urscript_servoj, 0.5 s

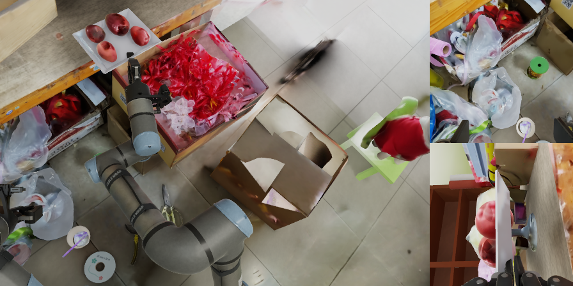R joints -60 -124 -84 30 69 91, 832 -6 631, 99 16 3, 3 3 -100, 7. L joints -45 -52 -111 -85 70 40, 371 276 603, 48 0 -88, 1 -100 0, 87. Camera 157 17 1525, 38 -27 -89, -9 -96 25
servoj([-1.0525, -2.1606, -1.4739, 0.5260, 1.2127, 1.5819]) # right
rq_move(236) # right
servoj([-0.7817, -0.9097, -1.9446, -1.4839, 1.2272, 0.7059]) # left
rq_move(1) # left

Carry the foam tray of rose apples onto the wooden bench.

servoj([-0.9396, -2.3923, -1.2937, 0.5732, 1.1051, 1.5824]) # right
rq_move(255) # right
